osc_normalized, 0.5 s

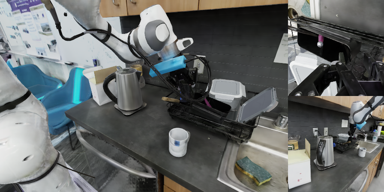R 513 -230 208, 22 -38 -90, 0 92 -39, 39. Camera -56 -413 500, 71 52 -47, 56 -82 -6

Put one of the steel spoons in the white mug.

[0.011, -0.016, -0.043, 0.000, 0.000, 0.000, 0.12]
